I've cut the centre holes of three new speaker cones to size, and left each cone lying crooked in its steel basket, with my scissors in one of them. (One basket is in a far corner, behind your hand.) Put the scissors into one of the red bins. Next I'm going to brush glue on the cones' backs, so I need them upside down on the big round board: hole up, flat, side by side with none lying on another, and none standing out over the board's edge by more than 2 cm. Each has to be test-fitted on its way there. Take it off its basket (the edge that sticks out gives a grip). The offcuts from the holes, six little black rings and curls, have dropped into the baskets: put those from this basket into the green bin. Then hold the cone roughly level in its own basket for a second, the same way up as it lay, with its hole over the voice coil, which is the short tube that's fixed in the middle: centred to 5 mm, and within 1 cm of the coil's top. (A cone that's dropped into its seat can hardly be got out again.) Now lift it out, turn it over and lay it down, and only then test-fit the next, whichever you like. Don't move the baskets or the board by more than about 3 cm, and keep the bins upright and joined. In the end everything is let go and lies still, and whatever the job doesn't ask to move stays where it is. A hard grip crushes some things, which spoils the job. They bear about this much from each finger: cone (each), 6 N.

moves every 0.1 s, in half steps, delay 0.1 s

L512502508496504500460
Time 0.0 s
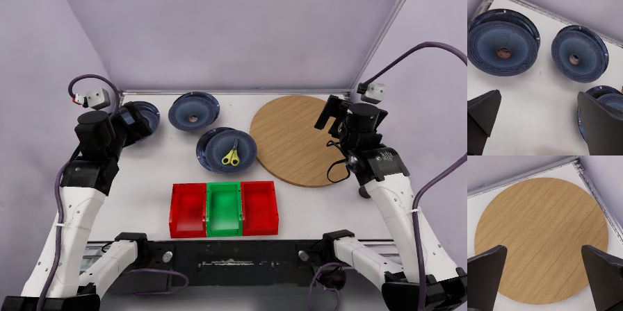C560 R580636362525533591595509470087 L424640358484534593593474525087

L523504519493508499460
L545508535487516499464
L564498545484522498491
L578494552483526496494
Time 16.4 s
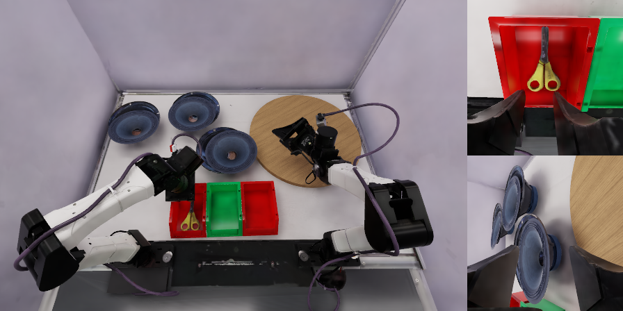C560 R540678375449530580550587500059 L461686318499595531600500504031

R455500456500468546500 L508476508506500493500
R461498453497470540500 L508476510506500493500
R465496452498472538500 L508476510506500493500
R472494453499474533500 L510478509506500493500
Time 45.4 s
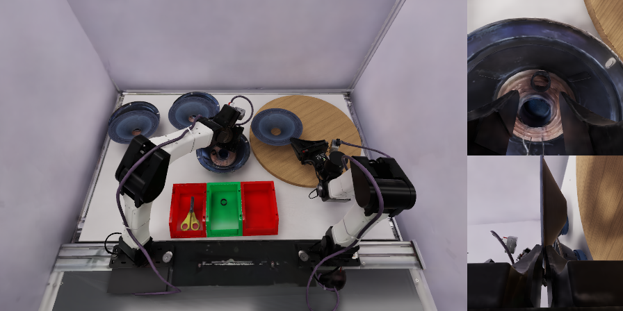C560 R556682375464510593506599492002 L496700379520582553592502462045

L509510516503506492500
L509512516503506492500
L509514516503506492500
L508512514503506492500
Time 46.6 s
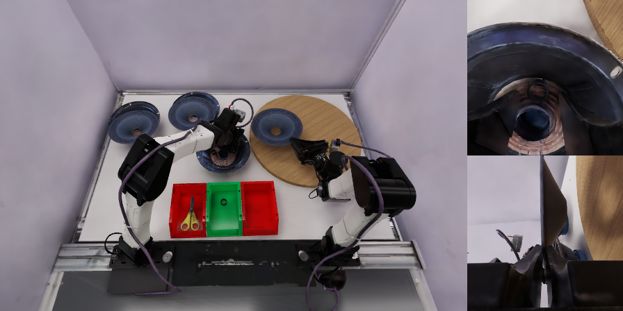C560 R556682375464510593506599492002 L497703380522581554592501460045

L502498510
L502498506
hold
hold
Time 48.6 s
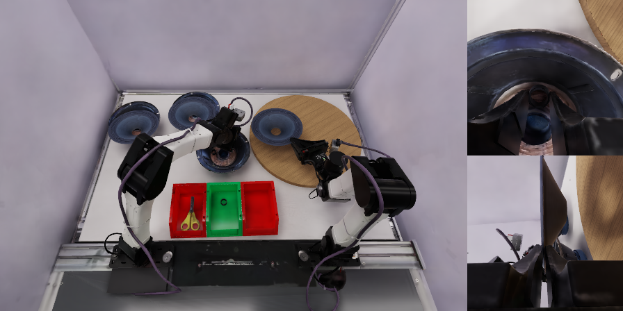C560 R556682375464510593506599492002 L497703381525581553591499459022

hold
L503498503
L503498503
L503498503
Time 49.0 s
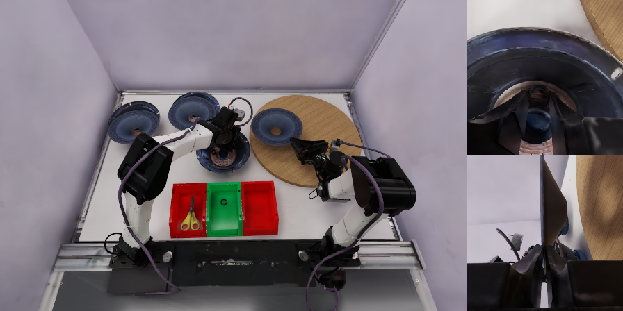C560 R556682375464510593506599492002 L496703381525581552591499459022

L502498506
L502498506
L502498506
L503498503
L503498503
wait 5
L501488502
L501476502
L501456502
L499440498
L497422482498498501490
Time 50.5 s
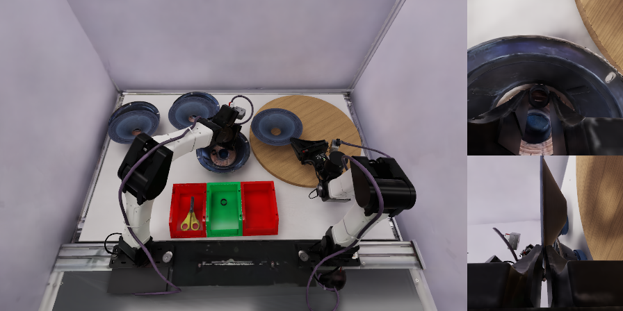C560 R556682375464510593506599492002 L498699383525581553591499459022

L494406470496496502490
L496416439491488499490
L503424414488480498490
L507440402487478499490
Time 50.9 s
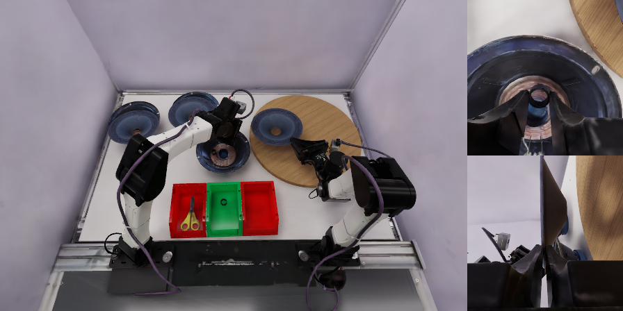C560 R556682375464510593506599492002 L498692379524582552592497462022

L505462392485474500490
L495480389484468502490
L483490388483464505490
L477490384483462507490
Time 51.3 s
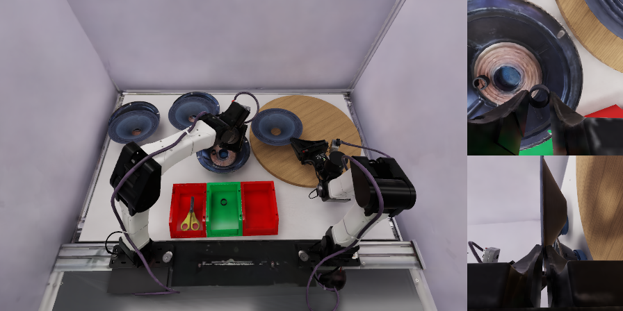C560 R556682375464510593506599492002 L503687365520585548595494471022

L475486385486460508490
L471482389487458510490
L464480389491456510490
L455482389492456512490
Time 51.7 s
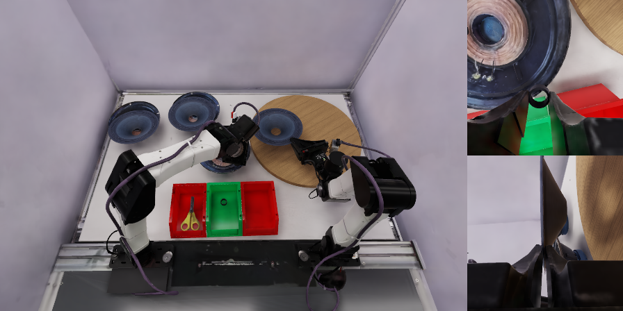C560 R556682375464510593506599492002 L505685350513588545599493486022

L450484395495458513490
L440490397499458513490
L430498401502458514490
L428504415504462514490
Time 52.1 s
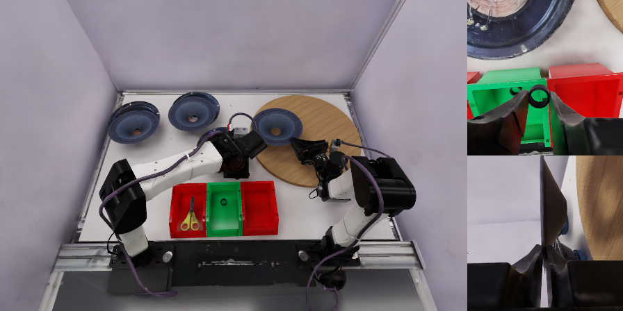C560 R556682375464510593506599492002 L503684335504590544600495502022

L424510421505464513490
L422518427510464513490
L429518443510470513490
L437532457509476511490
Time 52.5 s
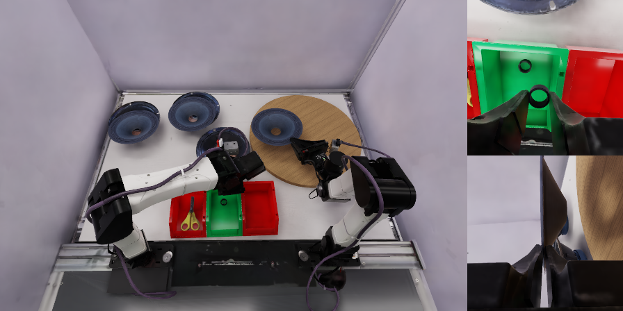C560 R556682375464510593506599492002 L497686323495589545599498515022

L445546473511478511490
L450562484510484509490
L464562491509490507490
L476542499510494504490
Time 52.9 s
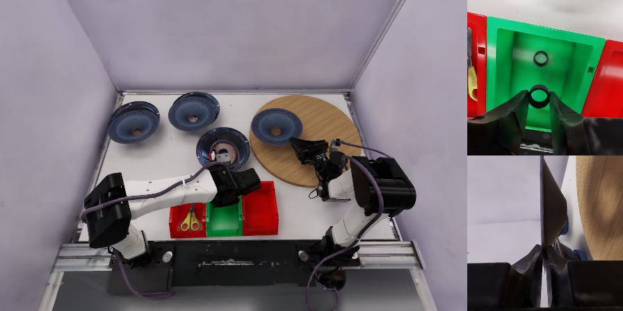C560 R556682375464510593506599492002 L492695319489588545598501522022

L481534506510496502490
L480534504509496505490
L474538500506498508490
L471538499505498511490
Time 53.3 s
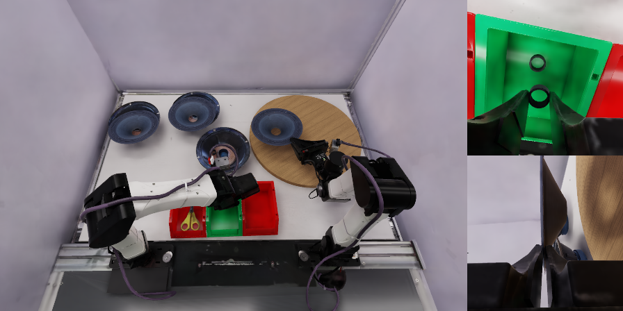C560 R556682375464510593506599492002 L493698320492588547597497523022

L471536497505498511490
L469536498504498514490
L468530496504498514490
L468530496504498514490
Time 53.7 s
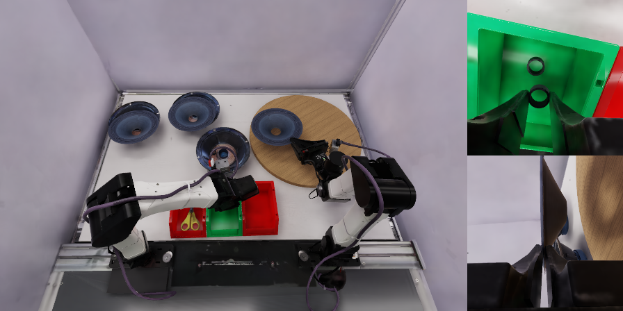C560 R556682375464510593506599492002 L494702321492588547597496523022

L465532495504498514490
L464528496504500514490
L465522495504500514490
L465516495504500514490
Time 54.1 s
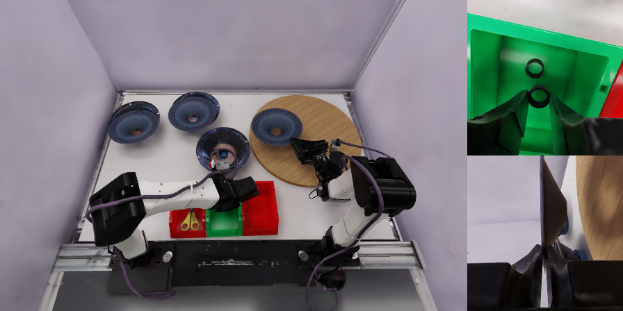C560 R556682375464510593506599492002 L494704321492588548597496524022

L465514495504500514490
L463514494504500514490
L463514494504500514490
L467510494502500514490
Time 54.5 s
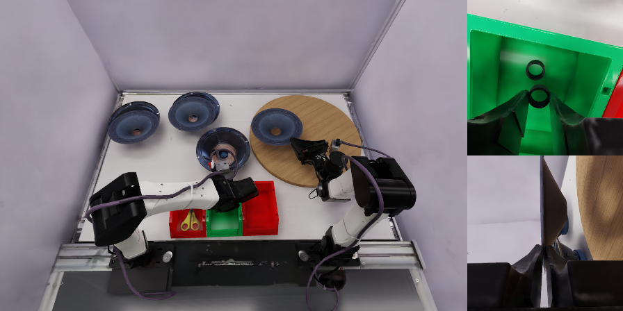C560 R556682375464510593506599492002 L492705320490587548597498524022

L481502497501500508490
L488496498
L493498499
L495498498
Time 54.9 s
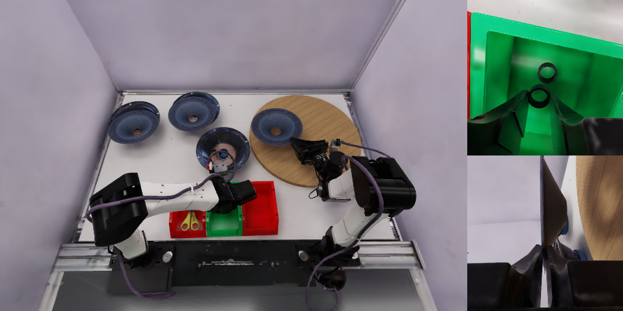C560 R556682375464510593506599492002 L490706320487586549597501524022

hold
hold
hold
hold
